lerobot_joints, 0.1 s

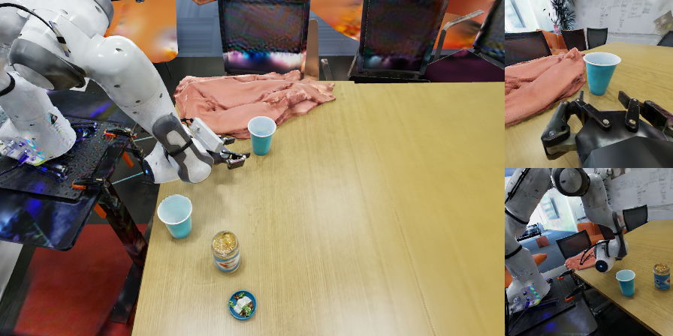R joints -24 56 20 -122 123 127 -8, 556 159 64, 63 70 -35, 74 -67 -1, 80. Camera 719 -625 936, -10 62 -78, 99 16 0
{"j1.pos": -23.9, "j2.pos": 55.8, "j3.pos": 20.2, "j4.pos": -122.0, "j5.pos": 123.1, "j6.pos": 127.5, "j7.pos": -8.0, "grip.pos": 92}

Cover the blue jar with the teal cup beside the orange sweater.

{"j1.pos": -24.2, "j2.pos": 56.8, "j3.pos": 20.8, "j4.pos": -120.5, "j5.pos": 123.5, "j6.pos": 126.1, "j7.pos": -8.5, "grip.pos": 92}
